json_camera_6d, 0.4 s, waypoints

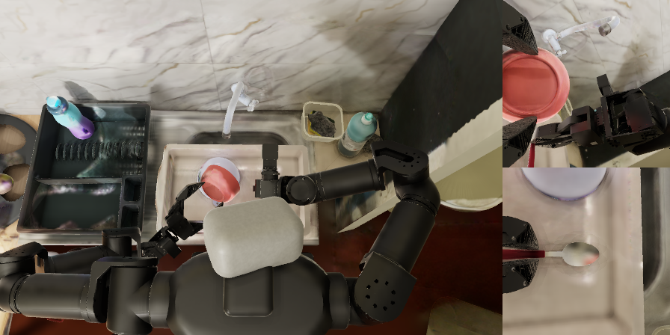R 52 72 1203, 1 6 100, 100 2 -1, 11. L -112 74 1073, 72 -67 18, 62 73 28, 81. Camera 1215, -1 -31 -95
{"right": {"position": [0.052, 0.072, 1.203], "rotation": [0.022, -0.998, 0.060, 1.000, 0.022, -0.011], "gripper": 0.011}, "left": {"position": [-0.112, 0.074, 1.073], "rotation": [0.327, 0.089, -0.941, 0.618, 0.733, 0.284], "gripper": 0.081}}

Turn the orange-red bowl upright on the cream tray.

{"right": {"position": [0.054, 0.080, 1.227], "rotation": [0.027, -0.997, 0.067, 1.000, 0.026, -0.016], "gripper": 0.031}, "left": {"position": [-0.133, 0.109, 1.068], "rotation": [0.253, 0.208, -0.945, 0.661, 0.676, 0.326], "gripper": 0.068}}
